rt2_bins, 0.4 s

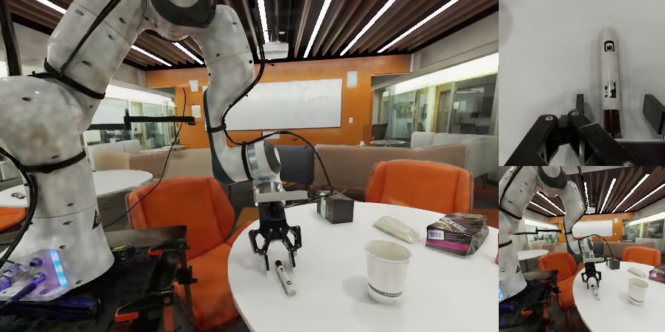R 456 26 17, 1 -59 -81, -100 -3 2, 64. Camera 312 -527 385, 13 97 -18, 99 -14 -4

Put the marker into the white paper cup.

0 128 128 129 128 128 127 248
